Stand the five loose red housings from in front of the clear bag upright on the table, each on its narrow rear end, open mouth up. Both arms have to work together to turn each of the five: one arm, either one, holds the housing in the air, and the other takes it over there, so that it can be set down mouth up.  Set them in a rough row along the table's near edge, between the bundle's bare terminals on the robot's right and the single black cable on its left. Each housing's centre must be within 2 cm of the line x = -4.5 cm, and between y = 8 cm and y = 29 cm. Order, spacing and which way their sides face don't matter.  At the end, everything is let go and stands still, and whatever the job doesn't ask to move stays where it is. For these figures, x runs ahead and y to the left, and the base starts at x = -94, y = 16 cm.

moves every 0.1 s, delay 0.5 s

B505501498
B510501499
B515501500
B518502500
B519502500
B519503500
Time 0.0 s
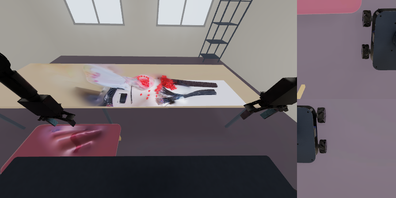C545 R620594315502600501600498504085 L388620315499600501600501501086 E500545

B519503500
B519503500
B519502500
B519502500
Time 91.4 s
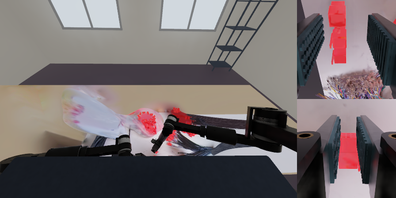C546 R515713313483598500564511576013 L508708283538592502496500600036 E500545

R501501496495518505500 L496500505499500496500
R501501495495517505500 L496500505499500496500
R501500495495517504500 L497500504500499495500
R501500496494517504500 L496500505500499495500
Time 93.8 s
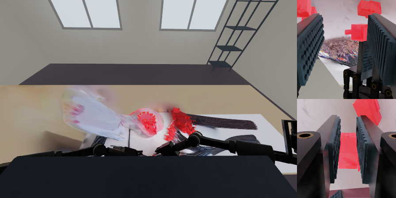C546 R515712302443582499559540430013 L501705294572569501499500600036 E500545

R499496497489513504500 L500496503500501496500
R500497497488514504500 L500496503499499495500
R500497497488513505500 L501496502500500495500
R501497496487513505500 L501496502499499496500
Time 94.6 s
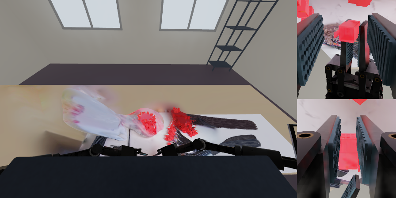C546 R514709299432574499524520405013 L500703297580559501499499600036 E500545

hold
hold
hold
hold
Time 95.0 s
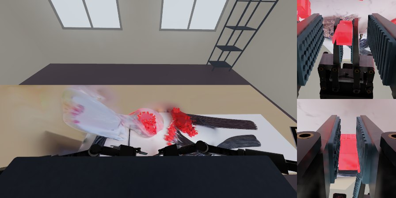C546 R515708298427568499503502400013 L501701298584554501499500600036 E500545

L505502499
L511504499499501499500
L513504499
L513504500
L512503500500500499496
L510502500
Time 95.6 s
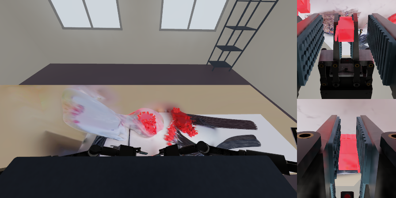C546 R515708298427568499501500400013 L501701298585553501498500600036 E500545

L508502500
L506502500
L504501499500500500494
L503500500500500500495
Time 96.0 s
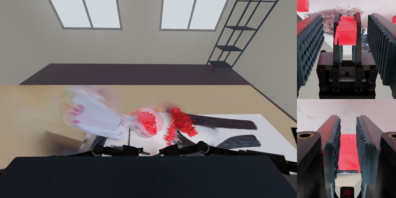C546 R515708298427568499501500400013 L506703297585552500499501600036 E500545

L501500500500500500494
L500500500500500500494
L500500500500500500495
L501500500500500500494
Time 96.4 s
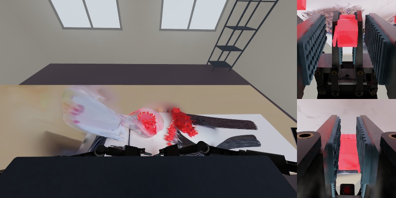C546 R515708298427568499501500400013 L509703297586552500499501600031 E500545

L500500500500500500494
L500500500500500500495
R500500500500500499524 L500500500500500500494
R500500500500500500524 L500500500500500500507
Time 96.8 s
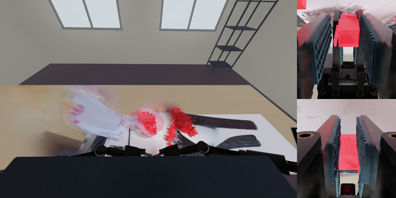C546 R515708298427568499502500400013 L509703297586552500499501600019 E500545

R500500500501500500519
R500500500500501500505
R504501500 L496498498500500502500
R507503500 L491497497500499504500
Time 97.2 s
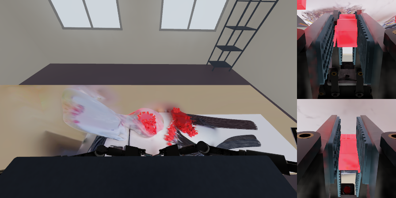C546 R515708297427568498501499400017 L509703297586552500499501600018 E500545

R507504502505495495500 L491501494500500507500
R505503503509490491500 L492506491500500510500
R502500506512488490500 L494506492502501511500
R500499507511488490500 L494506493502501511500
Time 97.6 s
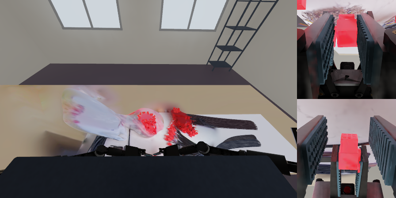C546 R515708298427568499501500400035 L509703297585552500499502600018 E500545

R499499507511487490500 L495506494502501511500
R499499506511486490500 L496505494502501510500
R498499505510486491500 L497504495502501510500
R498499505509486491500 L498504495501501511500
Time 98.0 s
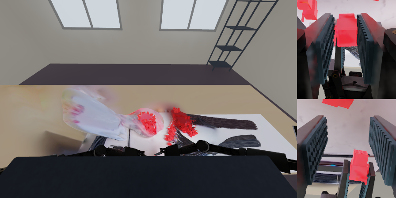C546 R518709298433574499510507401035 L506704294579561500497504600018 E500545

R498499504508486491500 L498504497502502511500
R497498504508486490500 L498503497502501511500
R497498504507486490500 L499502497501500511500
R497498505507486491500 L500502497501501510500
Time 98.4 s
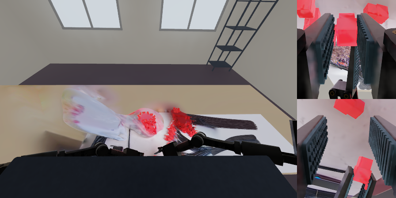C546 R519710301447585499533519408035 L503707291566575501495503600018 E500545

R498499505506486491500 L499502497501501510500
R497499503505486491500 L499502496500500510500
R497499502503491495500 L501501498500500506500
R497499502503492496500 L501501498500500505500
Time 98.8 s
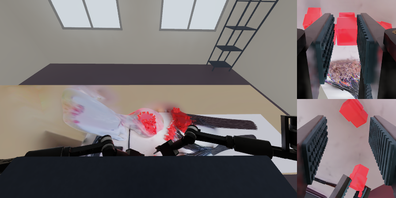C546 R518709302460592499553522418035 L502709289553585501495502600018 E500545

R499499502503490494500 L499502497500500507500
R497498502502490494500 L500502497500501507500
R497499502502491494500 L501502498500500506500
R497499501502492495500 L500501498501500506500
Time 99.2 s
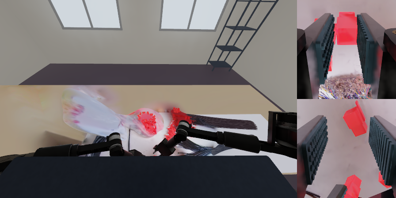C546 R518709304470595499568521430035 L502710287543590501496502600018 E500545

R497499501502492496500 L500501498501500506500
R498500501501493496500 L501501498500500505500
R498500501501493496500 L501501498
R498499502501493496500 L501501499
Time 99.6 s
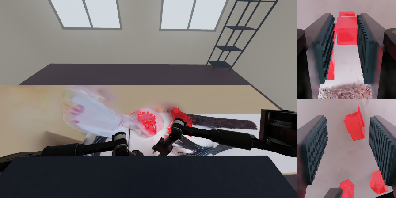C546 R518709305480598499580516442035 L501711286533594500495501600018 E500545

R498499501501493496500 L500502499
R498499501501492495500 L500502498500500501500
R498500501501495497500
R497500501500495498500 L500501499
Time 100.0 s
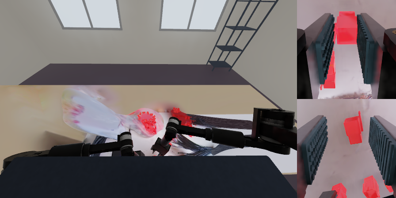C546 R518709306487599499587511451035 L501711285527596501495500600018 E500545

R499500501500493496500 L500501498
R498499501500493495500 L500501498
R497499501500493496500 L500502498
R497499501501495498500
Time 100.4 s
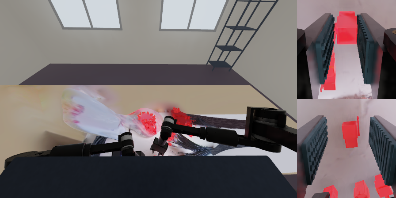C546 R518709306493600500591506460035 L501712285526597501495500600018 E500545

R498500500
hold
hold
hold
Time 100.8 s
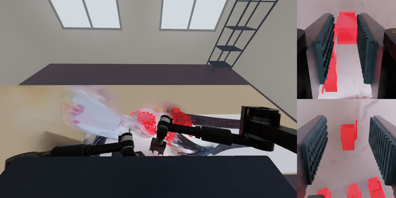C546 R518709307500600499595500469035 L501712285526597501495500600018 E500545

L500502496
R500500499 L500503491
L500504489500500499500
R500501499 L501505489
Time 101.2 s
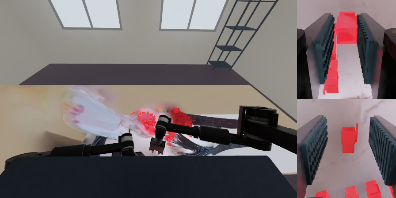C546 R518709308500600500596500470035 L501713284526597501495500600018 E500545

L500507493
L500507496
L500505499
L500503500
R500501499 L500503500
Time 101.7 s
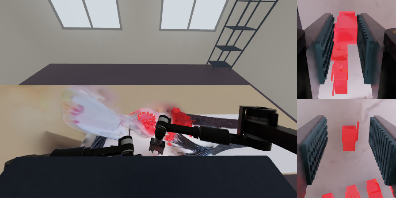C546 R518709307500600500596500471035 L502714281526596501495500600018 E500545

L500503500
L500501500501500499520
L500501500501500499520
R500501500 L499501500500500500516
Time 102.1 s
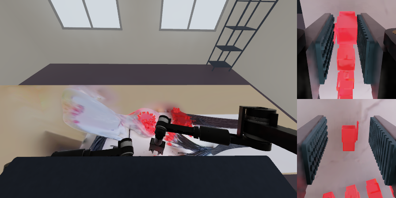C546 R518709307500600500596500471035 L501716279526596501495500600018 E500545

hold
R500501499
hold
L500494500
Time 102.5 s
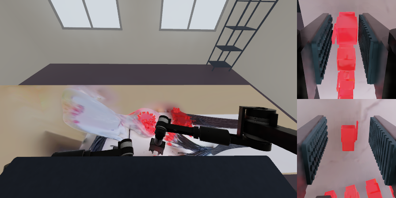C546 R518709307500600500596500471035 L502717279527596502495500600033 E500545

L500488500
R499501500 L499486501
L499487501
L498487502500500498500
R500500499 L497487503500500495500
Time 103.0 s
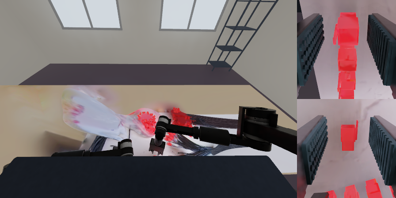C546 R518709307500600500596500471035 L502716279527596502495500600036 E500545

L494490506500500493500
R500501500 L492492508500500493500
L491495509500500493500
L491497509500500493500
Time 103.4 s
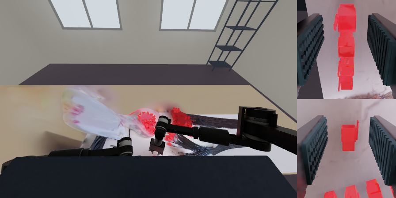C546 R518709307500600500596500471035 L501711279528596501495500600036 E500545

R500500499 L492498509500500492500
R500501499 L493499508500500492500
L493500507500500493500
L494499506500500493500
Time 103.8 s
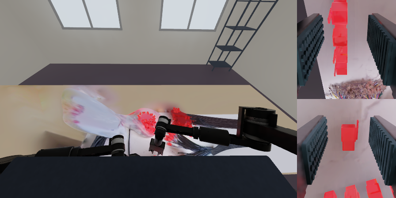C546 R518709307500600500596500471035 L499707282537593501496500600036 E500545

L495499505500500492500
R499501499 L495500505499500492500
L495500505499499493500
L495500505500499493500
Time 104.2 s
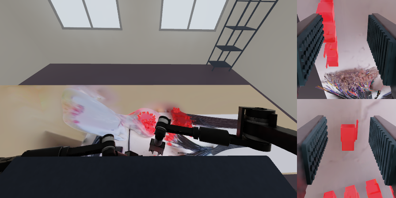C546 R518710307500600500596500471035 L497706286549587502497500600036 E500545

L496500503500500493500
L496500503499499493500
L496500504499499492500
R500501499 L496500504499499493500
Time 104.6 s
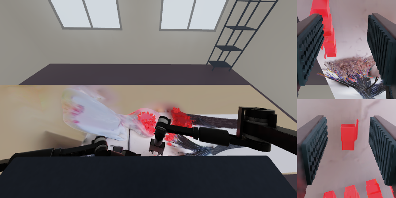C546 R517710306500600500596500471035 L496705287559581501498500600036 E500545

L497501502498498496500
L498500502499499496500
L498500503500500495500
L497500502499499495500
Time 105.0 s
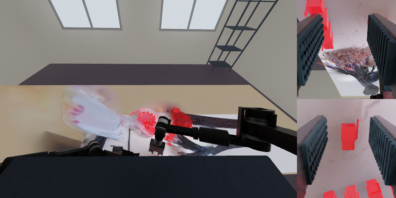C546 R517710306500600500596500471035 L494704289568574501499499600036 E500545

L498500502499499496500
L498500502499500496500
L498500502499500496500
L498500501499499496500
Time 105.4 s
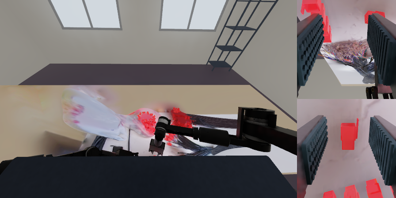C546 R517710306500600500596500471035 L494704290573568501499500600036 E500545

R500501499 L499500501500500496500
R499502498 L499500502499500496500
R499502498 L498500502499499497500
R499502498 L498499502500499497500
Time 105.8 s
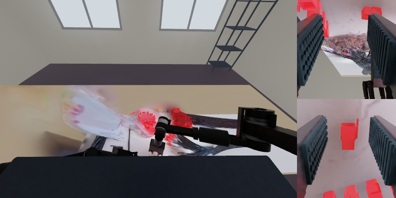C546 R517710306500600500596500471035 L493704291577564501499500600036 E500545

R500502499 L498499501500500496500
R500502499 L498500502499500496500
R499502498 L499500502499500496500
R499502498 L499500502500500496500
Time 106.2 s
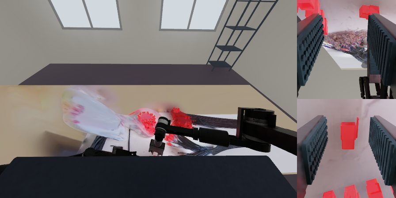C546 R517711306500600500596500471035 L492704292580560501499500600036 E500545

hold
hold
hold
hold
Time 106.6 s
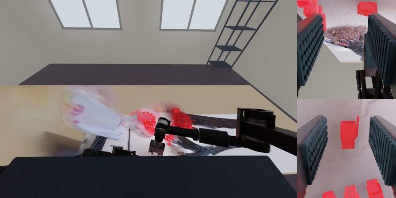C546 R517711305500600500596500471035 L491704293583555501499500600036 E500545

hold
R499504496
R498508492
R497509490
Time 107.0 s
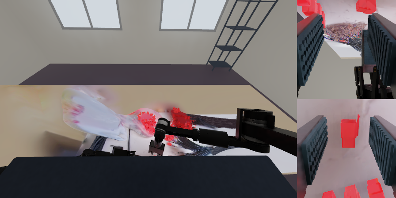C546 R517712305500600500596500471035 L491704293584554501499500600036 E500545

R497509491
R497510491
R497510491
R498509492499500500495
R498507493499500500495
R498505495500500500495
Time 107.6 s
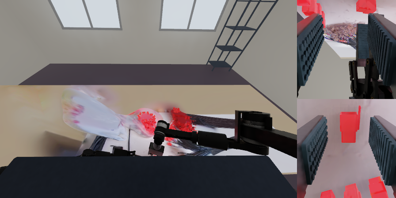C546 R516715302500600500596500471035 L491704293584554501499500600036 E500545

R498505496
R499504497500500500494
R500502498500500500495
R500501499500500500494
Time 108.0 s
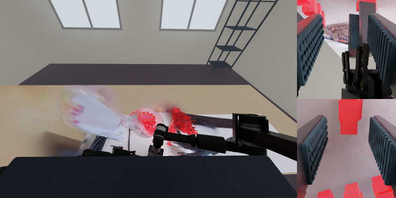C546 R515718299500600500596500471033 L491704293584554501499500600036 E500545

R500500500500500500494
R500500500500500500495
R500500500500500500494
R500500500500500500494
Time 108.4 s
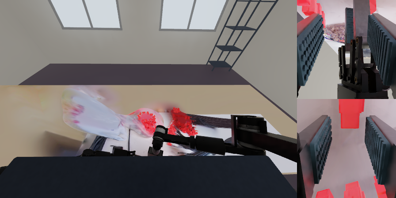C546 R515720297500600500596500471026 L491704293584554501499500600036 E500545

R500500500500500500495
R500494500500500500495 L499499501
R500489500500500500495 L499498502
R499491500500499500495 L499499502
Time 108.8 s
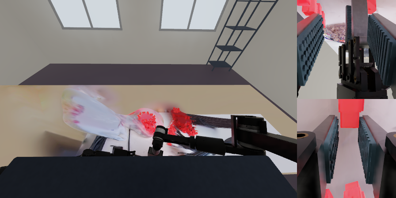C546 R515720297500600500596500471017 L491704293584554501499500600036 E500545

R500494500500496502495 L499499503
R500493500500492503507 L498498503
R501494501501488505500 L498498503
R500496501501485507500 L498498503
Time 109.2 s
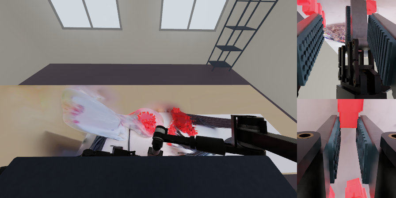C546 R514718297500600500596500472013 L491704293585553501499500600036 E500545

R501497501501484507500 L499498503
R501497500502484508500 L499499503
R501497501502484508500 L499499503
R501498501503484507500 L499499502
